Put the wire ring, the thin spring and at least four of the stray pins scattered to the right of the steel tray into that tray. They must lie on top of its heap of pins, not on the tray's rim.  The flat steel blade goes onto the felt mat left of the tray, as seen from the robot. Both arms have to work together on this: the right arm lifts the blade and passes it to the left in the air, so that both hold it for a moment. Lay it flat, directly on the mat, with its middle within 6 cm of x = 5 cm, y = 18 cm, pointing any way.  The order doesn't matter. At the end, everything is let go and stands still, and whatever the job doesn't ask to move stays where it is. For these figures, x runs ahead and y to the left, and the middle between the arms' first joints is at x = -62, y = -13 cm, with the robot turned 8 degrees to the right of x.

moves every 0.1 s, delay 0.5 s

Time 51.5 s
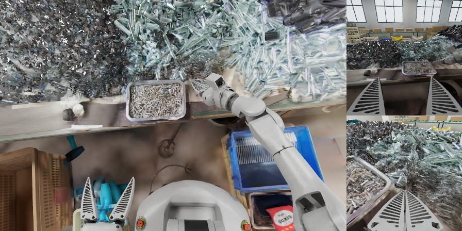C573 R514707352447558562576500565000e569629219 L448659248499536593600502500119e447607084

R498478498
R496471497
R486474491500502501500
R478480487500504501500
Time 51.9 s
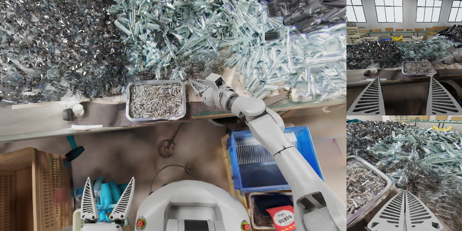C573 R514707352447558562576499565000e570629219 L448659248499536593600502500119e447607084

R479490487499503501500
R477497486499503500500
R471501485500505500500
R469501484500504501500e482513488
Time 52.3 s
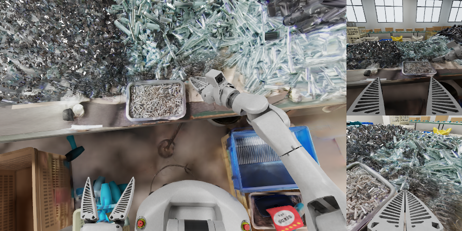C573 R512698351448558562576499565000e577630217 L448659248499536593600502500119e447607084

R474505486499503502500
R479507488499503501500
R482507490
R485504493500502501500
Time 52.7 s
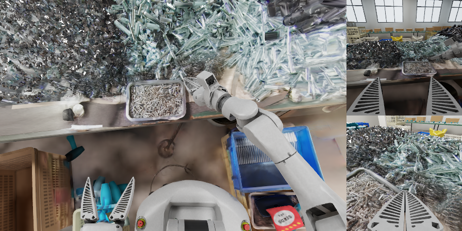C573 R504694347452558565580498560000e577634214 L448659248499536593600502500119e447607084

R489503495
R491503495
R494501498
R495501498500501500500
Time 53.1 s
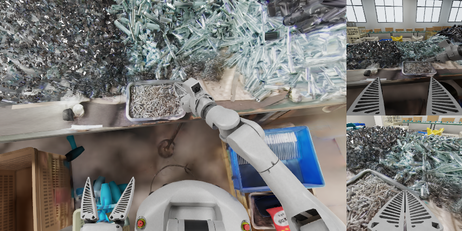C573 R494696342454558567583499556000e571637210 L448659248499536593600502500119e447607084

R496502498
R495503497
R496504497500501500500
R496504497
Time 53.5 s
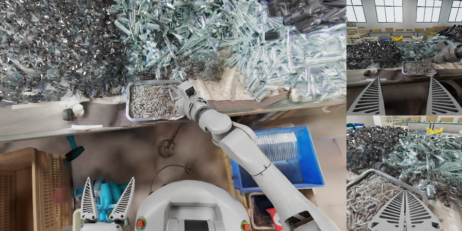C573 R490697340455558568583500555000e568638209 L448659248499536593600502500119e447607084

R496503498
R498501499
hold
hold
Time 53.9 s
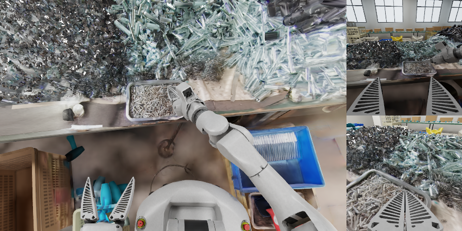C573 R489698340456558568584500555000e566639208 L448659248499536593600502500119e447607084

hold
R500500500500501500510
R500500500500501500510
R499499500500500500507
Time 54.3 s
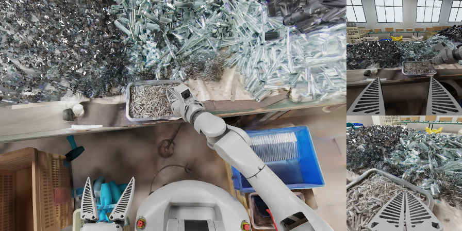C573 R487699339456558568584500554000e565639208 L448659248499536593600502500119e447607084

hold
hold
hold
R501494500
R501489500
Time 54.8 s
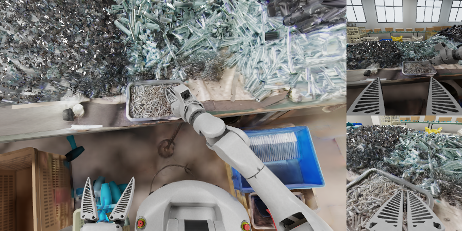C573 R487699339457558569585500553008e565639208 L448659248499536593600502500119e447607084

R511489503500505501500
R520492505500509501500
R529499503499511500500
R534502502499511500500
R532502502499509500500
R532504502499508500500
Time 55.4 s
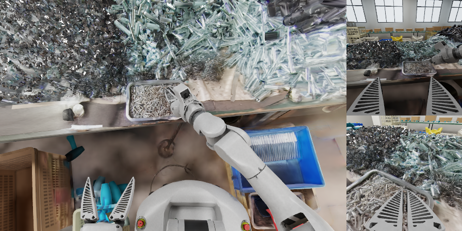C573 R488696339457558569585499553008e566639207 L448659248499536593600502500119e447607084

R535503504500509500500
R534504503500509500500
R533504502499508500500
R535503503499509500500
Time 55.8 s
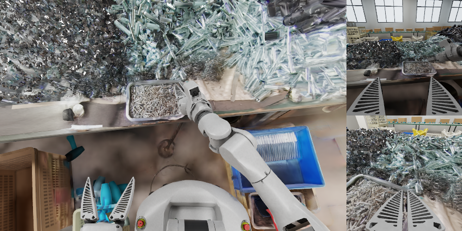C573 R500694342468558575592500540008e567642205 L448659248499536593600502500119e447607084

R533503504499508500500e498504493
R532504503499508500500e497504493
R532504502499509500500
R530503502500508500500
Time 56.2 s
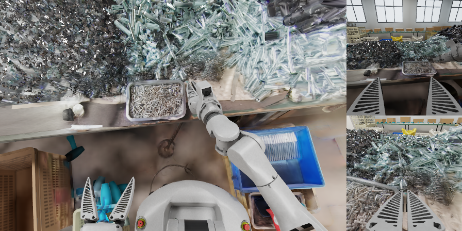C573 R513694343477558578596500528008e569644202 L448659248499536593600502500119e447607084

R530505503500508500500
R532507504500509500500
R531508504500509501500
R518507501500505501500
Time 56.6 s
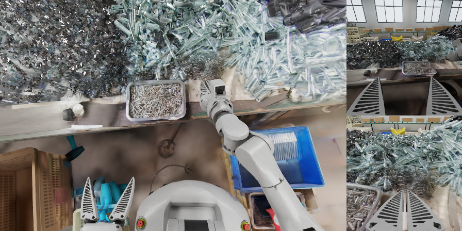C573 R527694345487558580599500516008e569645200 L448659248499536593600502500119e447607084

R510512500499504500500
R507516501499505500500
R506515501500505500500
R504511501500504500500
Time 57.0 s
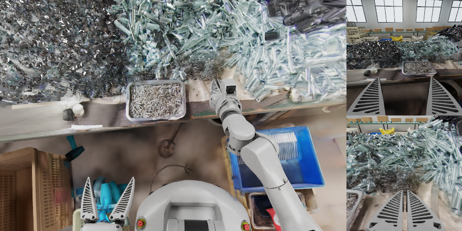C573 R538695346495558581600499506008e569646198 L448659248499536593600502500119e447607084

R504511500
R503509500500502500500
R502507500
R500507499500502500500
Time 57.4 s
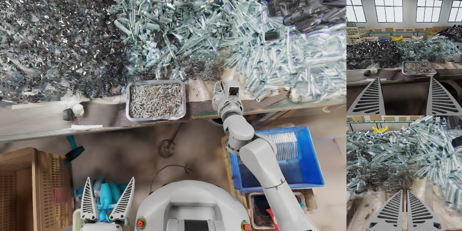C573 R544700347501558581600500498008e567646198 L448659248499536593600502500119e447607084

R501508499e492500498
R501507499500502500500
R501507499
R501505499
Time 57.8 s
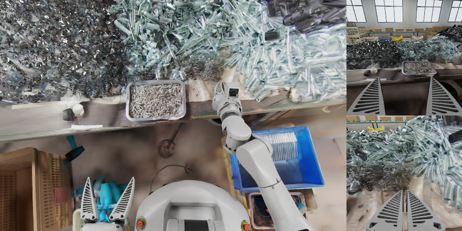C573 R546703347504558581600500495008e565646198 L448659248499536593600502500119e447607084

R502502500
hold
R502501500
hold
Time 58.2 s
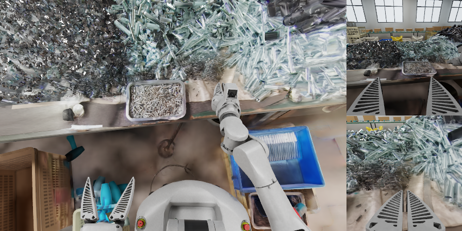C573 R546705347506558581600500493008e563646197 L448659248499536593600502500119e447607084

hold
hold
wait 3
R500503499
R501504499
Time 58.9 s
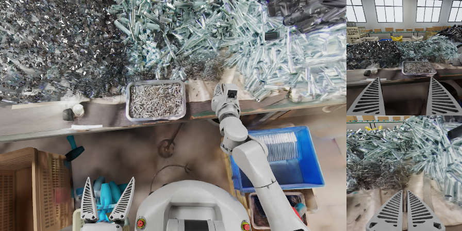C573 R546706347506558581600500492008e563646197 L448659248499536593600502500119e447607084

R500505499
R499505500
R499504500
R498502500
R497501500
R497501499
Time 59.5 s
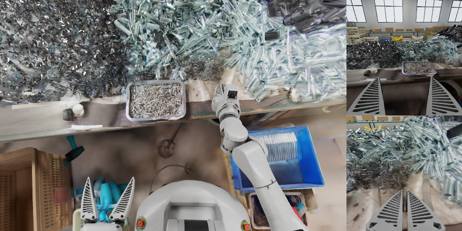C573 R547707347507558581600500492008e563646197 L448659248499536593600502500119e447607084

R497502499
R497502500
R497502500500499500495
R497503499500500500495
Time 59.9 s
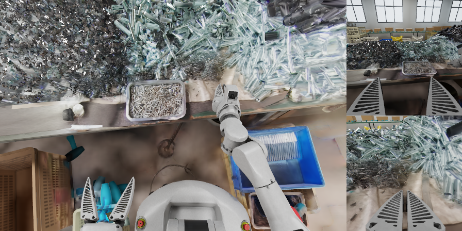C573 R548708347507558581600500491008e563646197 L448659248499536593600502500119e447607084

R497502499
R498502499
R498500499
R498497499
R498492499
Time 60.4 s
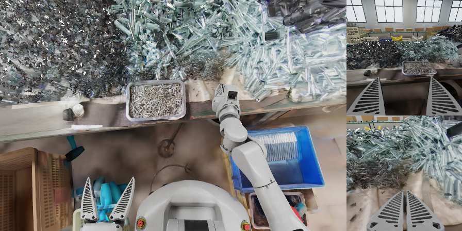C573 R547708348507558581600500491002e563646197 L448659248499536593600502500119e447607084

R500486500
R499477499
R498470497
R486474492500498500500
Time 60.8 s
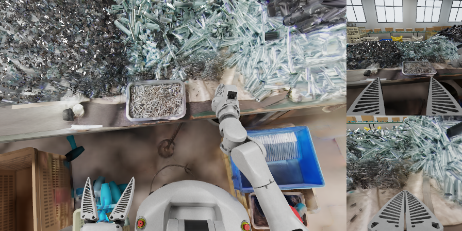C573 R547708348507557582600500491000e563646197 L448659248499536593600502500119e447607084

R475481488500496500500
R470485486500496500500
R467491485500496501500
R466497485500495501500
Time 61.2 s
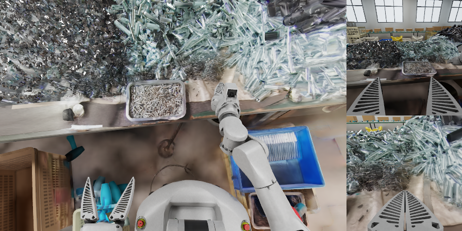C573 R545702347507558581600500492000e563646197 L448659248499536593600502500119e447607084

R466500484500495500500
R478499490500497500500
R479499490500497500500
R473498488501496500500
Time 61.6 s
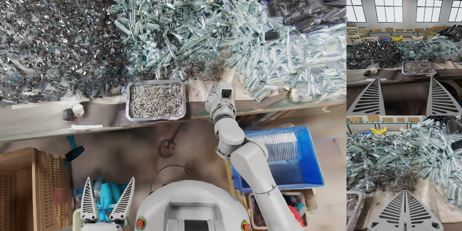C573 R536694342503558581600499497000e561647195 L448659248499536593600502500119e447607084

R467499485501495500500e487502489
R479499491e489501492
R476500489499497501500
R471499487500496500500
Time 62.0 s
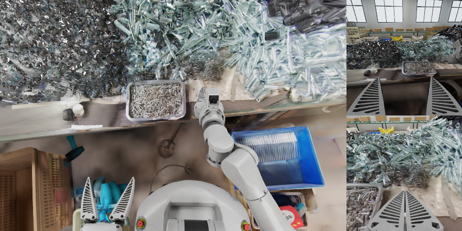C573 R524695337497559581600500503000e559648192 L448659248499536593600502500119e447607084

R466499485500495500500
R480498491
R484500493501498500500
R482503492501497500500
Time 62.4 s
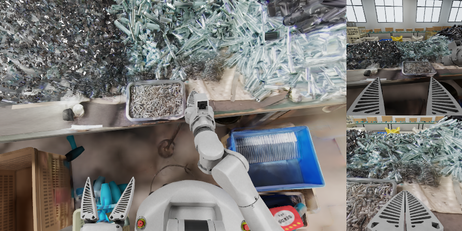C573 R513695333493558581600500509000e556649189 L448659248499536593600502500119e447607084

R481504492
R486503495500498500500
R488502495
R491501497
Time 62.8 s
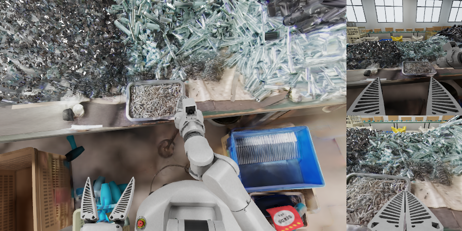C573 R502695328488559580599500515000e553649188 L448659248499536593600502500119e447607084

R492500498501499500500
R496499500
R498500500
R498501500
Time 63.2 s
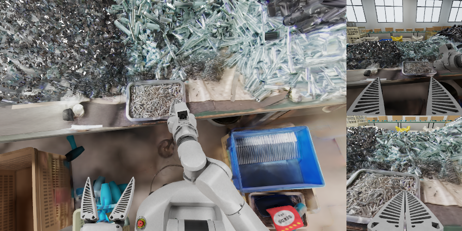C573 R496697325485559580598500519000e552649187 L448659248499536593600502500119e447607084

R497501499
R496501499
R496501499501499500500
R499501500
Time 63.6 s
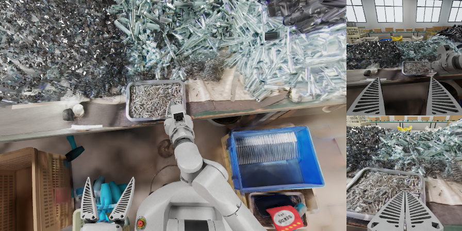C573 R492698324483559579598500521000e551649186 L448659248499536593600502500119e447607084

R501500502
R501498502
R501498502
R501497502
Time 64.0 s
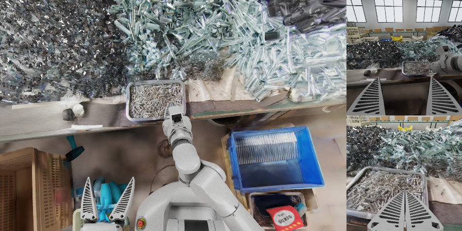C573 R490699323483559579598500521000e550649186 L448659248499536593600502500119e447607084

R501497502
R501498501
R501498501
hold
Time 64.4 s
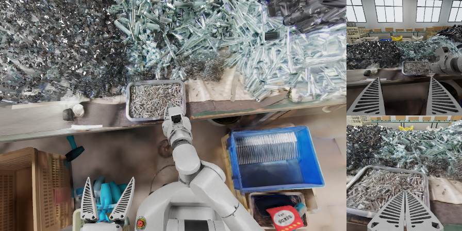C573 R490700323483558579598500522000e551649186 L448659248499536593600502500119e447607084

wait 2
R500500500500501500510
R500500500500501500510
R500501500499500500507
hold
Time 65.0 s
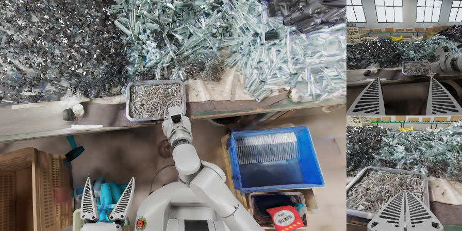C573 R490699323483558580598500522000e551649186 L448659248499536593600502500119e447607084

hold
hold
R500494500
R501489500
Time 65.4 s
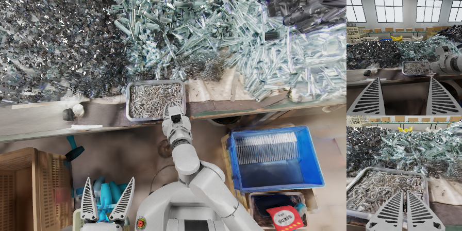C573 R490699323483558580598500521008e550649186 L448659248499536593600502500119e447607084

R511487505499504501524
R521489508498508501524
R527492510498508500513
R530496511498507500500
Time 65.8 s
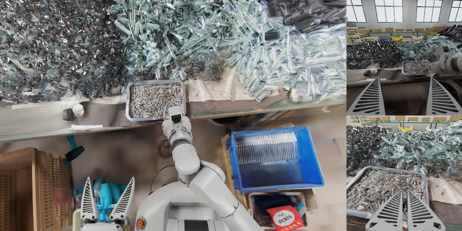C573 R490699323483558580598499521009e550649186 L448659248499536593600502500119e447607084

R533497512498506500500
R533497512498505500500
R535498512498505500500
R535498513499506500500
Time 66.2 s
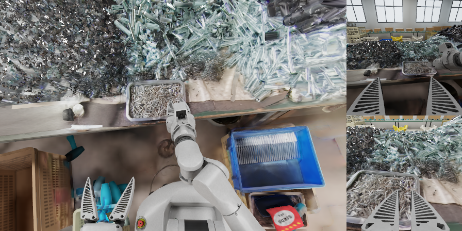C573 R497696325489560579599500514031e549648187 L448659248499536593600502500119e447607084

R521498508500503500500
R521499508499503500500
R529499510498504500500e499496507
R535499512498505499500e499496508
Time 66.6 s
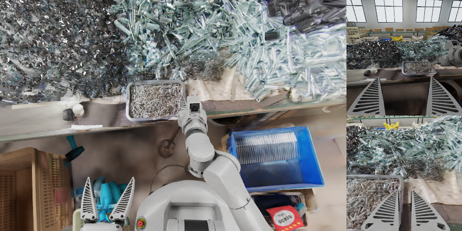C573 R510695329495563578600501506031e550647189 L448659248499536593600502500119e447607084

R532500511498505500500
R533499512498505500500
R534499513499505500500
R534499513499505499500
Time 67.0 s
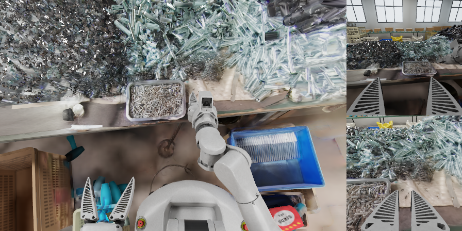C573 R521695333500564577600501499031e552647192 L448659248499536593600502500119e447607084

R535499512498505500500
R534498513498505500500
R534501513498506499500
R534503512498506500500
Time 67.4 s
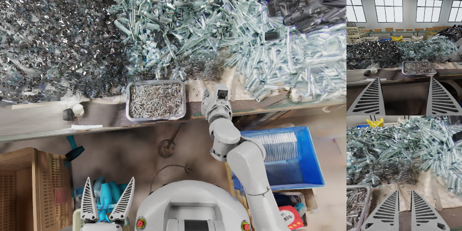C573 R533695336505566575600501493031e552645195 L448659248499536593600502500119e447607084

R532502512499505500500
R522500509500504500500e499494508
R513506506499504500500e494494506
R505513503499503500500
